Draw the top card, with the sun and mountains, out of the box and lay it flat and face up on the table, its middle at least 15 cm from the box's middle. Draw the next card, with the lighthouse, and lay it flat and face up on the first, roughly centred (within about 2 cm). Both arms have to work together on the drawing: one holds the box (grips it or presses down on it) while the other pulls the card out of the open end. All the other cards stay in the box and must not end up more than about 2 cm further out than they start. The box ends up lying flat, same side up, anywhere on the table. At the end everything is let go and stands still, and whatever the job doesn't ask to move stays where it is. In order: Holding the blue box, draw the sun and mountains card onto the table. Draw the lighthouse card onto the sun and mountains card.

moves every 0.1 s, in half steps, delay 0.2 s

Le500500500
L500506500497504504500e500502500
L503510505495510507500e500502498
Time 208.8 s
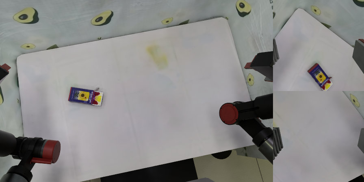C578 R595676300493595529586521453070e569665266 L401660293488581557570466563071e422667241

L504514509492516509500e498502498
L506518509492522511500e498502498
L508520512489526512500e498504498
L509526514487530514500e498502498
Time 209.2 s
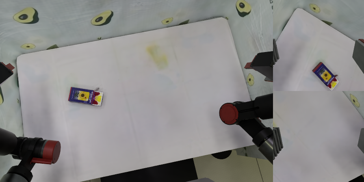C578 R595676300493595529586521453070e569665266 L402662295489583555579473556071e422667241

L511530515487536516500e499506496
L513534515487540516500e499506496
L517538516485544515500e499506496
L519542516485546515500e497506495
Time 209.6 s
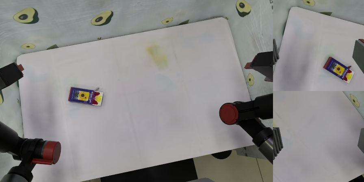C578 R595676300493595529586521453070e569665266 L405668298493587549593488534071e422668241

L520546514485548513500e497508493
L520550512485552513500e499508494
L524554511485554511500e499508494
L525554509486554509500e497508493
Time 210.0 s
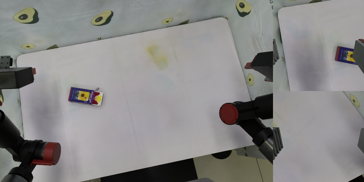C578 R595676300493595529586521453070e569665266 L409677301500591541600501497071e421669239

L525556505486556507500e497508493
L528558504489558506500e499508494
L530560502489558502500e500508492
L529560496490556500500e497508493
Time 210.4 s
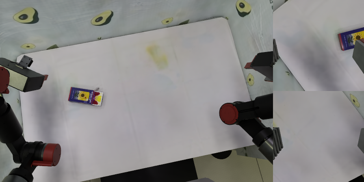C578 R595676300493595529586521453070e569665266 L415689303509595529589506454071e421671238

L530560494492554498500e498508491
L530558492495554497500e500508492
L531556490495552495500e499508494
L531554488495548493500e497506493
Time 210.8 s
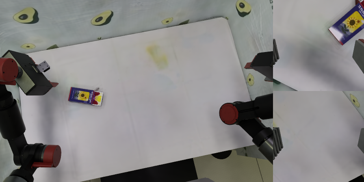C578 R595676300493595529586521453070e569665266 L422702303519597517560502420071e421672237

L531552486498546491500e497506493
L530548484498544489500e499506494
L528544483498540489500e499506496
L524540484500536490500e499506494
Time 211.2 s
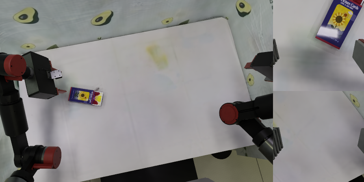C578 R595676300493595529586521453070e569665266 L429713300529595506525498403071e420674235

L522536484502532490500e499506494
L522532484502528490500e499506494
L519528486500524490500e499504496
L515522487500518492500e498502498
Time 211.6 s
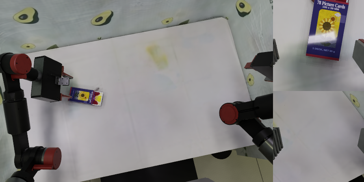C578 R595676300493595529586521453070e569665266 L435721297538593498497499400071e420675234

L510516490501514494500e499504496
L508512491501510496500e500502498
L505508495e500502498
L500504498e500500500
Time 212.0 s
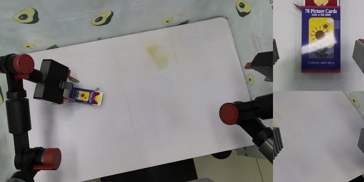C578 R595676300493595529586521453070e569665266 L438725295542590493483500401071e420675234

hold
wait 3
L495512497
L493522496
L492524498
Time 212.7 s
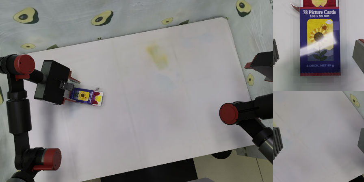C578 R595676300493595529586521453070e569665266 L439727294543590493482500402071e420676233

L492522498
L493520496500498500500
L493518496
L494518499
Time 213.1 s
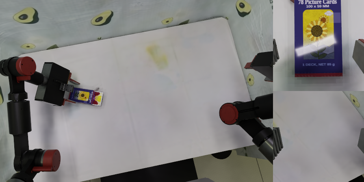C578 R595676300493595529586521453070e569665266 L437731294543590493483500402071e419677232

L494516499
L496510497
L498508500
L500510500
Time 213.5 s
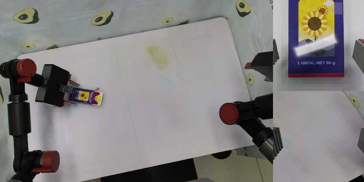C578 R595676300493595529586521453070e569665266 L436735294543590493483500401071e418678231

L500512500
L498510500
L498508500
L500508500
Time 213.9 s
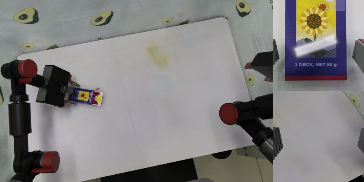C578 R595676300493595529586521453070e569665266 L436737294543590493483500401071e418678231

L500508500
L498506500
L498506500
L500506500
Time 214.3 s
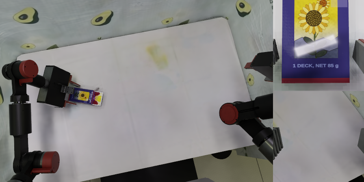C578 R595676300493595529586521453070e569665266 L436738294543590493483500401071e418678231

L500506500
L498504500
L498504500
L500504500
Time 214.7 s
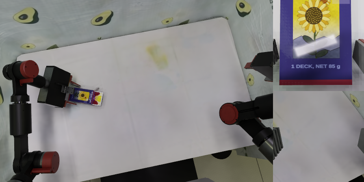C578 R595676300493595529586521453070e569665266 L436740294543590493484500401071e418678231

L500506500
L500506500
L500504498
L498504498
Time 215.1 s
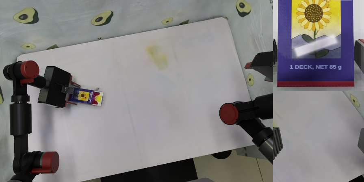C578 R595676300493595529586521453070e569665266 L436741294543590493484500401071e418678230

L498506500
L500504500
L500502500500498500495
L500500500500498500495
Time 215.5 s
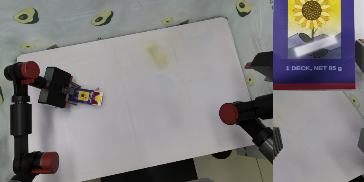C578 R595676300493595529586521453070e569665266 L436742293543590493484500401071e417678230

L500500500500500500493
L498500500500500500493
L498500500500500500493
L500500500500500500493
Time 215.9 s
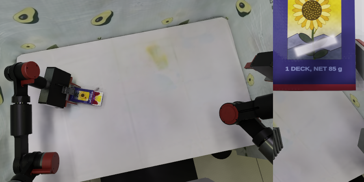C578 R595676300493595529586521453070e569665266 L436742294543590493484500401063e418679230

L500500500500500500493
L500500500500500500495
L500500500500500500495
L500500500500500500506
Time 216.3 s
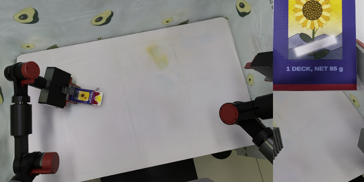C578 R595676300493595529586521453070e569665266 L436742294543590493484500401061e418679230

hold
hold
hold
L505494497
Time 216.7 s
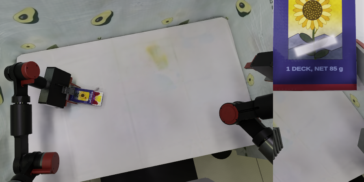C578 R595676300493595529586521453070e569665266 L436742294543590493484500401061e418679230

L509488494
L516492491
L523496488
L526496485
L518498489
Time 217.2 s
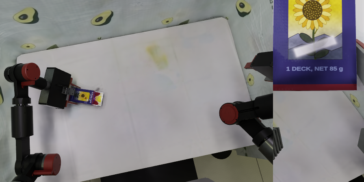C578 R595676300493595529586521453070e569665266 L437740293543590494485501401061e419680229

L518500489
L523500488
L526500485
L524500484
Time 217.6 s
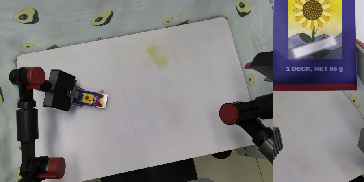C578 R595676300493595529586521453070e569665266 L442740290543590494485501401061e422682226

L523502486
L525500487
L525500487
L521500488
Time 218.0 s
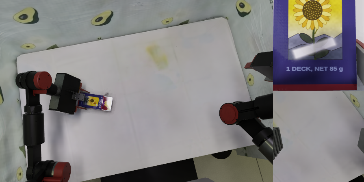C578 R595676300493595529586521453070e569665266 L447740287543590494485501401061e426684224

L521502488
L523502488
L525500487
L526500485
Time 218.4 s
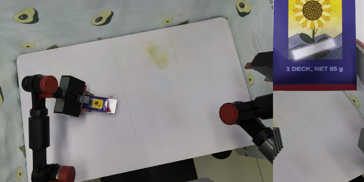C578 R595676300493595529586521453070e569665266 L452740285543590494485501401061e429686221

L526500485
L525500487
L523500486
L518500489
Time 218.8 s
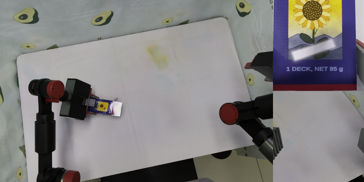C578 R595676300493595529586521453070e569665266 L457740282543590494484501401061e433687218

L520502490
L523500486
L523500486
L523500488
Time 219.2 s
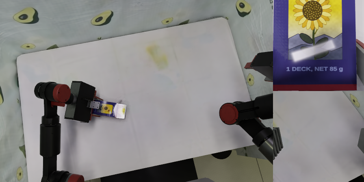C578 R595676300493595529586521453070e569665266 L462740279543590494484501401061e436688216

L521500488
L518500489
L516502491
L516500491
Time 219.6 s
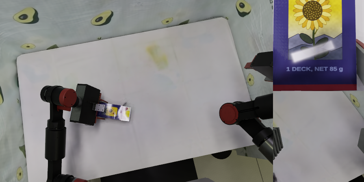C578 R595676300493595529586521453070e569665266 L466740277543590494484501401061e439689213

L514500491
L512500492
L511502494
L509504496
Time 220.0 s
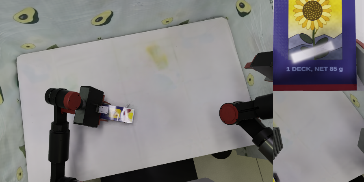C578 R595676300493595529586521453070e569665266 L470740275543590494484501401061e441689212

L509502496
L509502496
L507502495
L507502497
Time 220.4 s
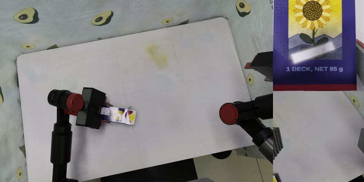C578 R595676300493595529586521453070e569665266 L471740273543590493484500401061e442690211

L507502497
L505502497
L505502497
L505500497
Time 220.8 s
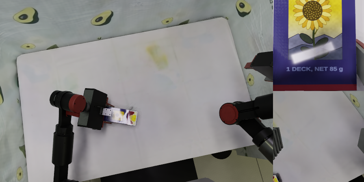C578 R595676300493595529586521453070e569665266 L473741273543590493484500401061e443690210

L505500497
L504502499
L502502498
L502502498
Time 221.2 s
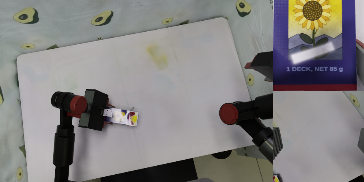C578 R595676300493595529586521453070e569665266 L474741272543590493484500401061e444690209

L502502498
L502504498
L504504499
L502504498
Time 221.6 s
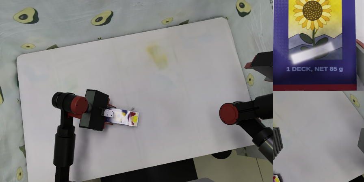C578 R595676300493595529586521453070e569665266 L474741272543590493484500401061e444690209

L502504498
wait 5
R497500504500496498500e498502498
R491502515502484490500e498508491
R480506529502470480500e495516483
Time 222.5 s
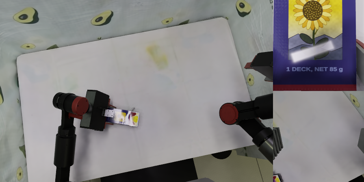C578 R595676300493595529586520454070e569665266 L475742272543590493484500401061e444690208

R463510540504454472500e493522474
R439516549506442469500e492528468
R411526549505432466500e493532462
R381542543503422466500e493532456
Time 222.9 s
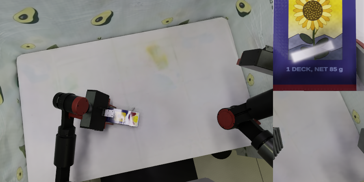C578 R589677307501595531598506479070e568669262 L475742272543590493484500401061e444690208

R354558528502416472500e491534451
R329576500498414479500e494532450
R315596469493414482500e495532446
R313612434488416487500e495530446
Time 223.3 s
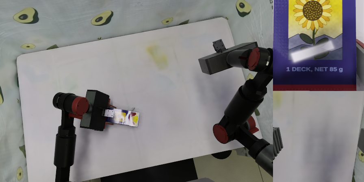C578 R561687315503594535591483538070e567676252 L475742272543590493484500401061e444690208

R326618402483422493500e496526448
R343618377480430498500e498522449
R372610368480442500500e499520455
R400598368478454500500e500516461
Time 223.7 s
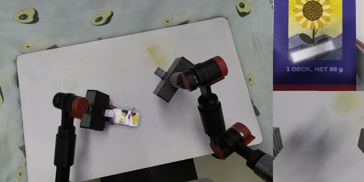C578 R522711300491597524551484585070e566682241 L475742272543590493484500401061e444690208

R426580379479462502500e498512467
R453554411485474503500e501508476
R474532446492486500500e501504486
R490512480e499502494
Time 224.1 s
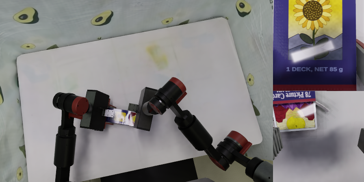C578 R501730273485599505520498598070e566685234 L475742272543590493484500401061e444690208

R499500496
hold
hold
hold
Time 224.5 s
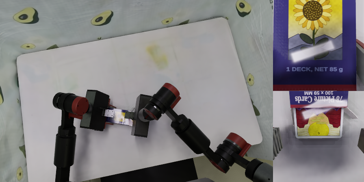C578 R499733268485599502516500599070e566685232 L475742272543590493484500401061e444690208

hold
R502506500
R506514499
R509514498
R507512497
R505510497
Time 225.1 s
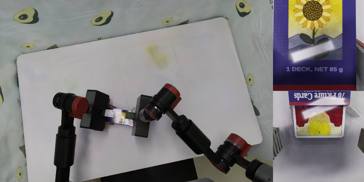C578 R500734268485599502516500599070e566686231 L475742272543590493484500401061e444690208

R506510499
R506510499
R504508499
R502508498
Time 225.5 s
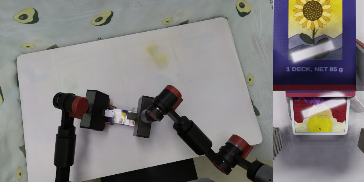C578 R501737268485599502516500599070e568687230 L475742272543590493485500401061e444690208

R502506498
R502504498
R502506500
R500506500
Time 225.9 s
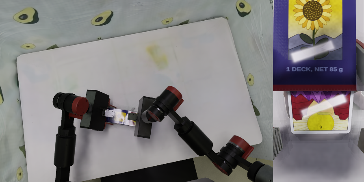C578 R502738268485599502516500599070e569688230 L475742272543590493485500401061e444690208

R500506500
R500504500
R500504500
R500504500
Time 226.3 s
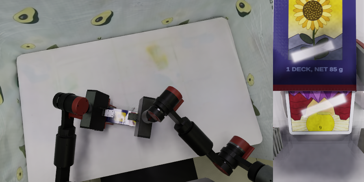C578 R502739268485599502516500599070e569688230 L475742272543590493485500401061e444690208

R500504500
R500506500
R500506500
R500504500
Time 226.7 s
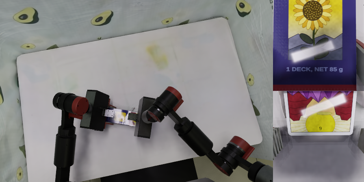C578 R502740268485599503516500599070e569688229 L475742272543590493485500401061e444690208

R500504500
R500506500
hold
R500500500500500500495
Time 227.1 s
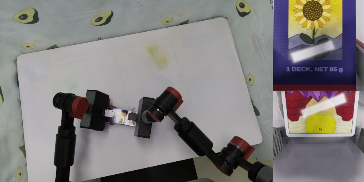C578 R502741268485599503516500599070e570688229 L475742272543590493485500401061e444690208

R500500500500500500495
R500500500500500500495
hold
hold
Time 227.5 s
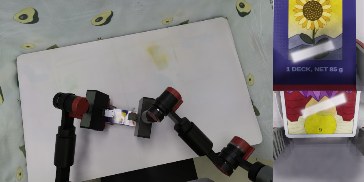C578 R502742268485599502516500599067e570688229 L475742272543590493485500401061e444690208

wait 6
R500500500500500500495
R500500500500500500495
R500500500500500500495
R500500498500500500495
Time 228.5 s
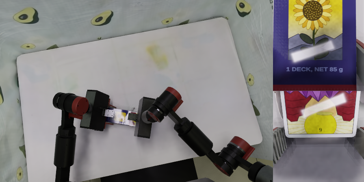C578 R502742268485599502516500599063e570688229 L475742272543590493485500401061e444690208

R500500500500500500495
R500500500500500500495
R500500500500500500495
R500500500500500500495
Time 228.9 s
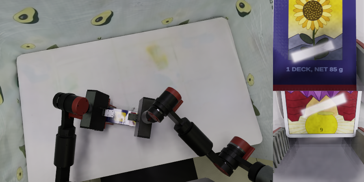C578 R502742267485599502516500599058e570688229 L475742272543590493485500401061e444690208

R500500500500500500495
R500500500500500500495
R500500500500500500495
R500500500500500500495
